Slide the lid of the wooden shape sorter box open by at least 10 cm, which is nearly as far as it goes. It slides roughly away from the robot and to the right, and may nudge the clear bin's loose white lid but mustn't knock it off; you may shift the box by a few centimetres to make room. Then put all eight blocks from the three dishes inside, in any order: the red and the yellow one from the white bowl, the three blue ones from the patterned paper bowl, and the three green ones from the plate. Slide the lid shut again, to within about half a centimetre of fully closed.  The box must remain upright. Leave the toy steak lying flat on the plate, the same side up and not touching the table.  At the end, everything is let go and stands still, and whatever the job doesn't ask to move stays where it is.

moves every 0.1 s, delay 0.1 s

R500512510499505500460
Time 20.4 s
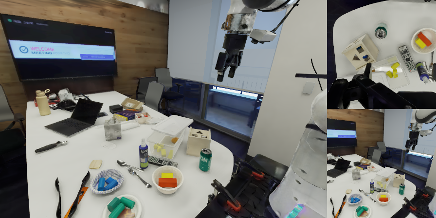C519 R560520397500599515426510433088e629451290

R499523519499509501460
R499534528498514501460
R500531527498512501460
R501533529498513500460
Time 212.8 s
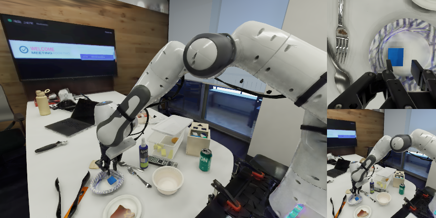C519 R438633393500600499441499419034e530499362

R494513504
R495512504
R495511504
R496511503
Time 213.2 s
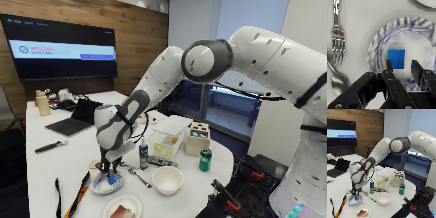C519 R438637393500600499441499419034e529502362

R496509503
R496506503
R496503504
R497502504
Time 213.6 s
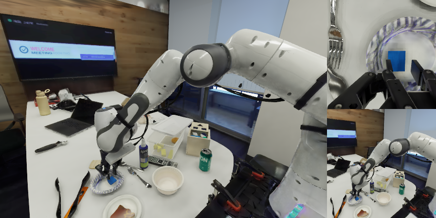C519 R437639392500600499441499419034e529504362

R497501504
R498501503
R498501502
hold
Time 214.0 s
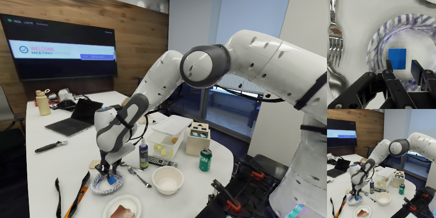C519 R437639394500600500441500419034e528505362

hold
hold
R502500499
R502499499
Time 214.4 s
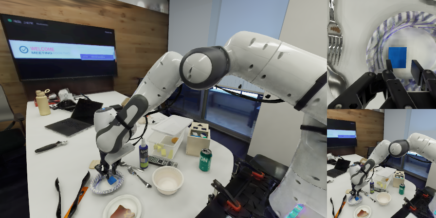C519 R436639394500600500441500419034e528506362

R502499499
hold
hold
hold
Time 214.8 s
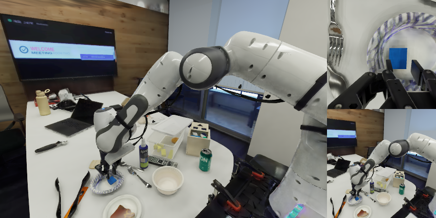C519 R437639394500600500441500420034e528506362

R500499499500500500507
R500499499500500500507
R500499500500500500505
hold
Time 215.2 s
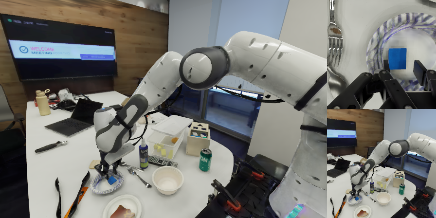C519 R437639393500600500440500420042e528506362

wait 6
R500503500
R499507500
R499512500
R499516500
R498518500
R497517500
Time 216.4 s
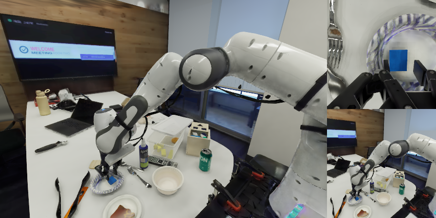C519 R437642393501600500440500420042e528507362

R497515501
R497515501
R497515501
R497514501
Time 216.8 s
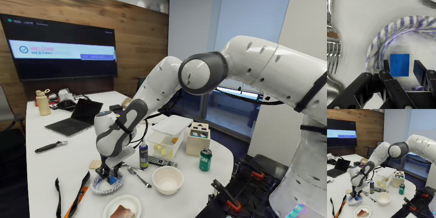C519 R438644393502600499440500420042e528509361

R496512501
R495509501
R495507501
R495506502
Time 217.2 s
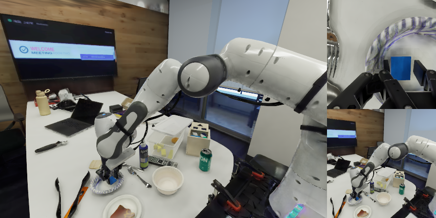C519 R438646393502600499440501420042e527511361

R496506502
R496505501
R497504501
R497503501
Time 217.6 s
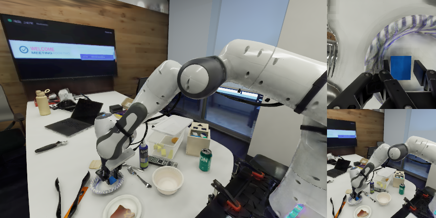C519 R437647393501600500440500420042e527512361

hold
hold
hold
hold
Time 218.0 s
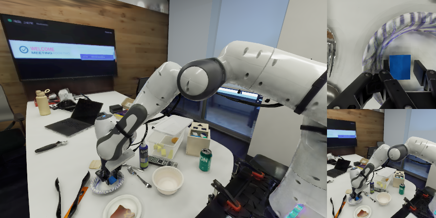C519 R436647393500600500440500420042e527513362

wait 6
R501499499500500500460
R501499499500500500460
R501499499500501500461
R501499499500501500470
